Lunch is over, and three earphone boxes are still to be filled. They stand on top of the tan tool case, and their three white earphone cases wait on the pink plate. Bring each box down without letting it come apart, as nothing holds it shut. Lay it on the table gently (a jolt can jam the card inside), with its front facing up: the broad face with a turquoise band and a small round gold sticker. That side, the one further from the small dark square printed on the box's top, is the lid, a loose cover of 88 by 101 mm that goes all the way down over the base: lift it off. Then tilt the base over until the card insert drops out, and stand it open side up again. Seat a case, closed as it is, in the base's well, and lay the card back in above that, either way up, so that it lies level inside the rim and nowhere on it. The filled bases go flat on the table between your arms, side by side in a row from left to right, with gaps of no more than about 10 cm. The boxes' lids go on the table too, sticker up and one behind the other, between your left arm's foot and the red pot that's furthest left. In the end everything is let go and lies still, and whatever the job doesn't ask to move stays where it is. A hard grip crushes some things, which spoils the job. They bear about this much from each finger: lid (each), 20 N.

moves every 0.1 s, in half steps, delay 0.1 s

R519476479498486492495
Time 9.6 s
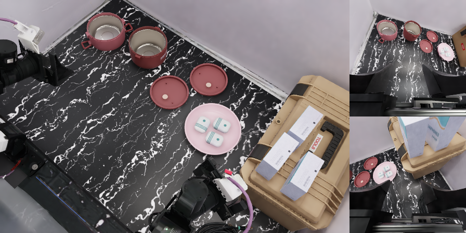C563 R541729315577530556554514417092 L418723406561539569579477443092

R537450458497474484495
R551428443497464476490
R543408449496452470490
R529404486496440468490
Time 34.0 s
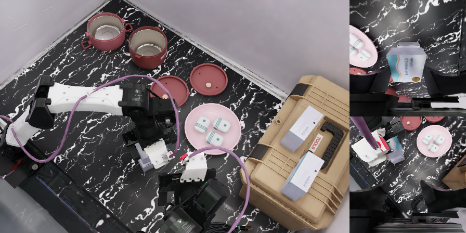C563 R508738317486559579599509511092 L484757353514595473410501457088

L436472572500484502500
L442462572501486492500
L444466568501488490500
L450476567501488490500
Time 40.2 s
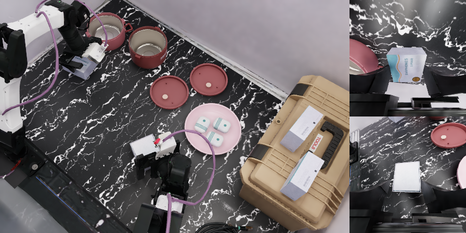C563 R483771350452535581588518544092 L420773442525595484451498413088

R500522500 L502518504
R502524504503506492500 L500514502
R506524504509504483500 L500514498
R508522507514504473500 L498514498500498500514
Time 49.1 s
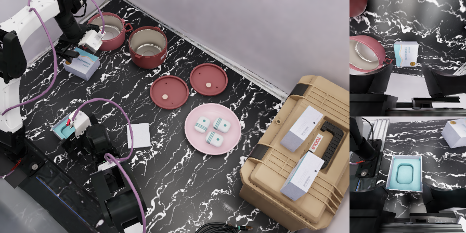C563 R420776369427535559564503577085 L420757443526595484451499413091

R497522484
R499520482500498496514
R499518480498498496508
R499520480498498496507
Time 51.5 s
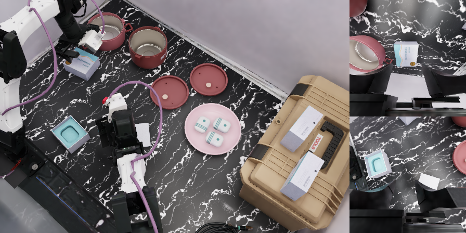C563 R455764371460558571590512541058 L420757443526595484451499413091

R577470513486532501500
R587472515484536501500
R591480512482538501500
R579482509484532501500
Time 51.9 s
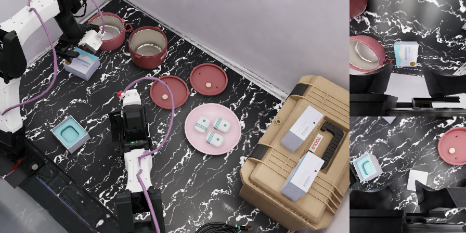C563 R466763373471563572595513527058 L420757443526595484451499413091

R587490511482536501500
R591502508476538502500
R579504507478534501500
R589504506476536502500
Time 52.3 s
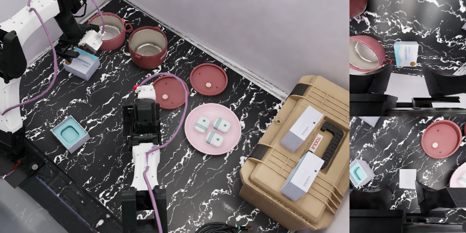C563 R477762375482568571598513512058 L420757443526595484451499413091

R592502504476538502500
R580498505480534501500
R588500504478536499500
R590504498476538500500
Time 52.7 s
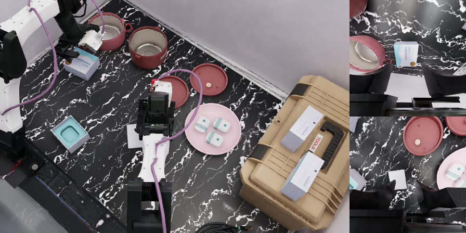C563 R489763377493574567599513496058 L420757443526595484451499413091

R580502499478534501500
R588502498478538501500
R594504494476540500500
R592502498476538500500
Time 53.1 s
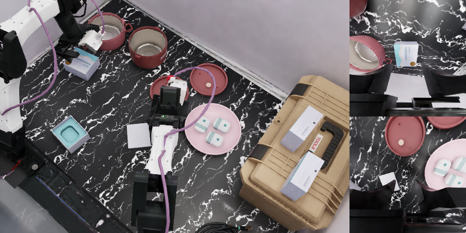C563 R500764379503579561598511481058 L420757443526595484451499413091

R598506496474540500500
R592510490474540500500
R583510487476538500500
R559506482480530501500
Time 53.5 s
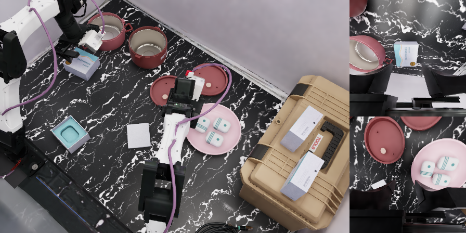C563 R512766382513584553594507466058 L420757443526595484451499413091

R549502481482526501500
R545500483486524501500
R545498487488522501500
R545500485488522501500
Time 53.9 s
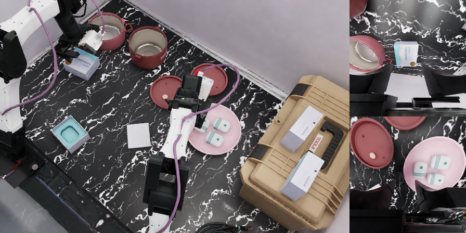C563 R518767382518587546590504457058 L420757443526595484451499413091

R541498485488520501500
R537496486488518501500
R535494486490518501500
R535496486490518501500
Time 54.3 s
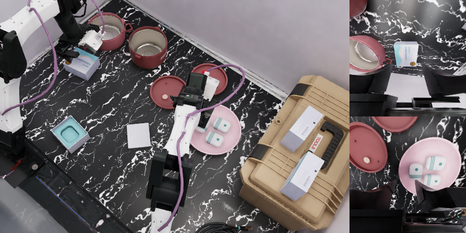C563 R522769383520588542588502453058 L420757443526595484451499413091

R535496484490518501500
R529496484492516501500
R523494485492514501500
R519492483494512500500
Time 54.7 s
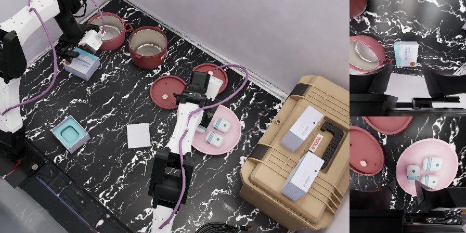C563 R524769383522589540587501450058 L420758443526595484451499413091

R517490485494510500500
R517490485496510500500
R517490485496510500500
R515490489496510500500
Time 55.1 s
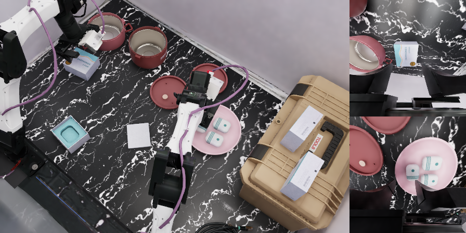C563 R525769382522590538586501449058 L420758443526595484451499413091

R511492491498508500500
R506496496
R498504496
R496504498
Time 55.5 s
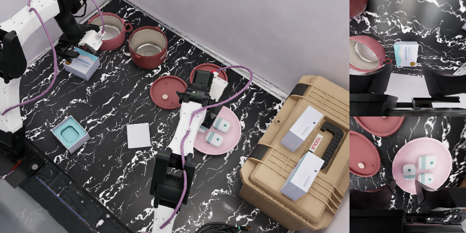C563 R527768381524590537584500445058 L420758443526595484451499413091

R498504498
R498504500
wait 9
R514518505500490500500
R529534510500482500500
R529536510500482500500
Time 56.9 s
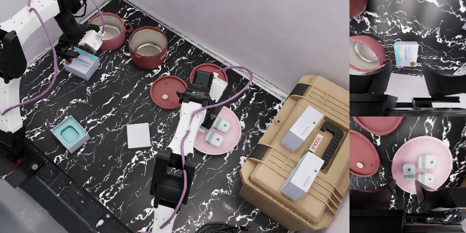C563 R527769381524590536584500446058 L420758443526595484451499413091

R522530507500486502500
R510518505502490502500
R501506510504492502500
R499506508504494502500
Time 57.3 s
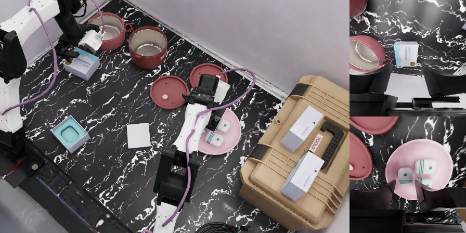C563 R531774381522591536586499450058 L420758443526595484451499413091

R499508508504494502500
R498512506502494502500
R498512506
R498520506
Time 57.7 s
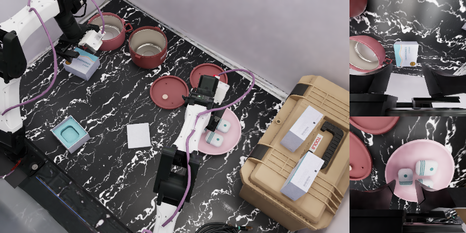C563 R531775381522590537587499450058 L420758443526595484451499413091

R498534504
R498530504
R498518506
R499504510
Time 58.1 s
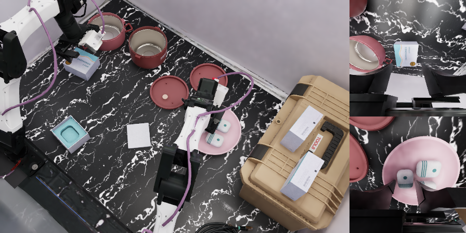C563 R531779381522591536587499451058 L420758443526595484451499413091

R499502508
R498502506502496502495
R498502504502496502495
R498502504502498502490
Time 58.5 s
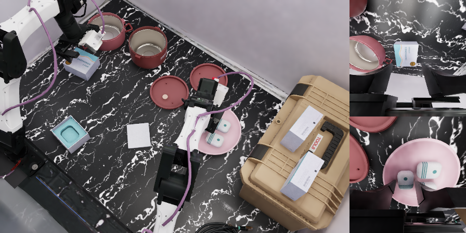C563 R531779381522590537587499451055 L420758443526595484451499413091

R498502502502498502490
R500500502500500502490
R500500500500500500490
R500500500500500500495
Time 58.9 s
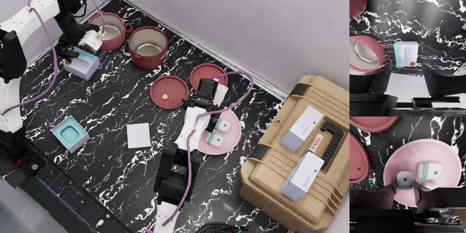C563 R530779382521590538588500452046 L420758443526595484451499413091

R502500500500500500495
R500478500500500500495
R500456500500500500505
R502434500
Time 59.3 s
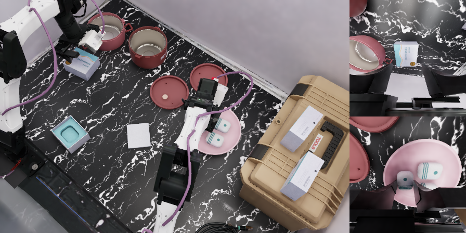C563 R530779382521590538588500452046 L420758443526595484451499413091

R502412502
R464396498502484498500
R419394489502468500500
R395412481498460500500
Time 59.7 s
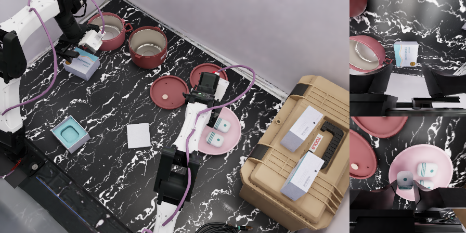C563 R530772383519590538589500454046 L420758443526595484451499413091

R385412483504458500500
R387424485506460498500
R398444478504464498500
R405456480504466498500
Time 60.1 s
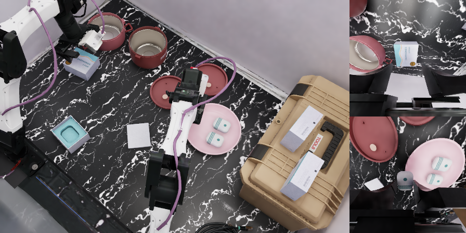C563 R514766381511591540596501472046 L420758443526595484451499413091

R405460484506468498500
R403456488508466499500
R401450494512466499500
R402448498514466499500
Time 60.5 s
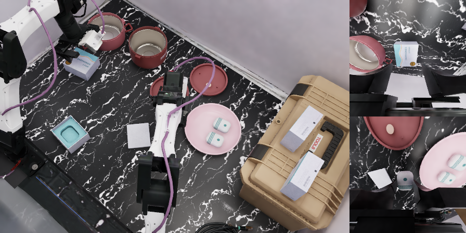C563 R501767377504593537599500488046 L420758443526595484451499413091

R404448498514466499500
R402450498514466499500
R402452496514466501500
R403454494512466501500
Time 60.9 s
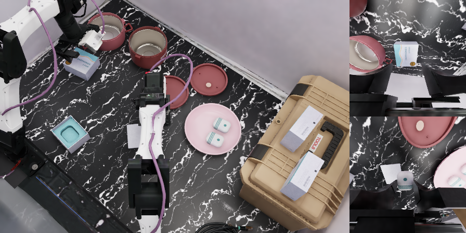C563 R487767377497592538600501505046 L420758443526595484451499413091

R403454494512466501500
R403452494512466501500
R401452494512466501500
R399452494512466503500
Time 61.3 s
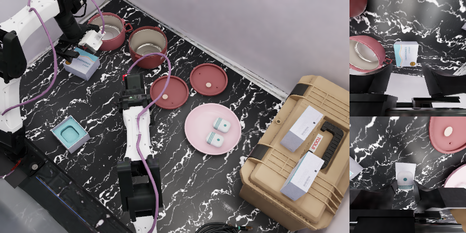C563 R473767375491592537598501521046 L420758443526595484451499413091

R401452494512466503500
R402452496512466503500
R400452498512466503500
R398452500512466503500
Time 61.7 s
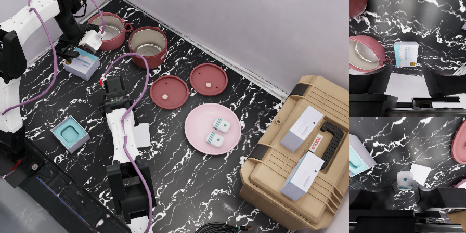C563 R459767373484592535593502537046 L420758443526595484451499413091

R398458498510466503500
R399470494506466504500
R403480488502466502500
R407484488500468502500
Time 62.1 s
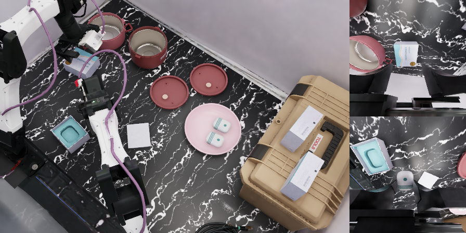C563 R445764373477590536585501552046 L420758443526595484451499413091

R409482486500468502500
R413484487502470502500
R419486487502472502500
R429488486502474502500
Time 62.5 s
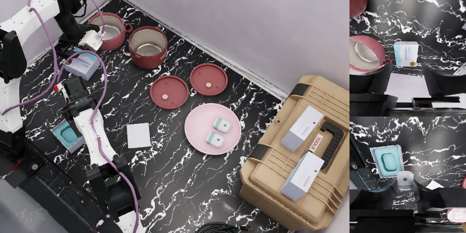C563 R432765372472590532577501564046 L420758443526595484451499413091

R447486489502480502500
R457484491502484502500
R463482492502486502500
R462480494502488502500
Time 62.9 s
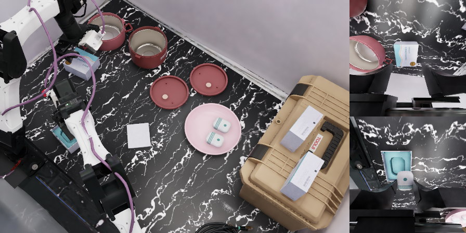C563 R425767371469590529571501571046 L420758443526595484451499413091

R461482492502488502500
R463482490502488502500
R467482490500488502500
R467482492502488502500
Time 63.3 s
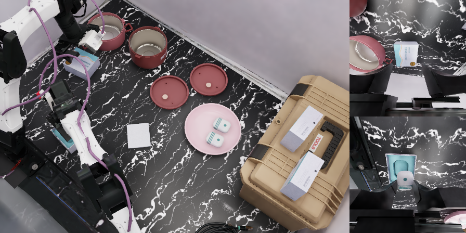C563 R422768371468591528567501574046 L420758443526595484451499413091

R468480494502490504500
R473480492502492504500
R478476493502494504500
R480476495502494504500
